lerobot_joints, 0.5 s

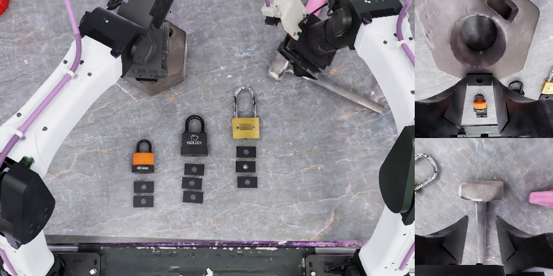R joints 8 124 99 -54 -22 -52, 429 -198 61, 11 40 -91, 90 -43 -8, 48. L joints -28 120 101 -56 -9 -24, 394 114 94, 30 1 -96, -4 -100 -3, 41. Camera 142 -6 851, 15 0 -99, 1 -100 0
{"right_j1.pos": 8.4, "right_j2.pos": 124.1, "right_j3.pos": 98.8, "right_j4.pos": -54.2, "right_j5.pos": -22.1, "right_j6.pos": -52.5, "right_grip.pos": 54, "left_j1.pos": -27.6, "left_j2.pos": 119.9, "left_j3.pos": 101.0, "left_j4.pos": -55.7, "left_j5.pos": -8.9, "left_j6.pos": -23.7, "left_grip.pos": 47}

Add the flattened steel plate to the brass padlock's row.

{"right_j1.pos": 8.4, "right_j2.pos": 122.9, "right_j3.pos": 112.6, "right_j4.pos": -69.5, "right_j5.pos": -22.1, "right_j6.pos": -52.3, "right_grip.pos": 54, "left_j1.pos": -38.4, "left_j2.pos": 113.5, "left_j3.pos": 101.8, "left_j4.pos": -63.0, "left_j5.pos": -12.0, "left_j6.pos": -35.2, "left_grip.pos": 35}
